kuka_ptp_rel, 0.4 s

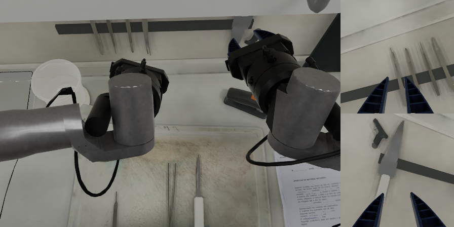R joints -62 -64 57 -120 162 -67 -30, 558 -165 301, 85 6 -52, -22 94 -25, 43. L joints -79 42 -76 -100 -152 -75 19, 547 63 216, 75 2 -66, 17 96 22, 26. Camera 124 9 881, 41 -1 -91, -4 -100 0

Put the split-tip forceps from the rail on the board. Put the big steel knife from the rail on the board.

R: PTP_REL {A1 2.82, A2 4.45, A3 -6.11, A4 5.40, A5 5.29, A6 -0.61, A7 12.42}
R: GRIP(44.1)
L: PTP_REL {A1 5.19, A2 -4.98, A3 -1.03, A4 7.62, A5 -20.76, A6 4.49, A7 -19.74}
L: GRIP(27.3)
